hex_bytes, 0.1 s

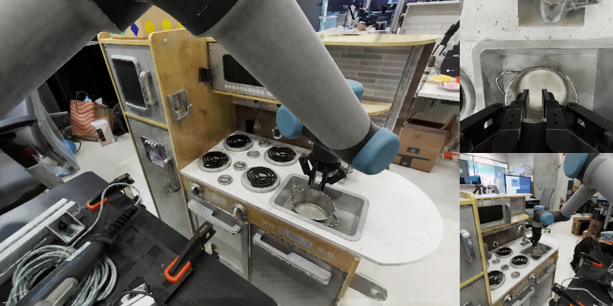R 234 452 508, -3 100 7, 82 7 -57, 18. Camera 571, -3 54 84, 100 5 0

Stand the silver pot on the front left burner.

7E788C80081C81D729C8D
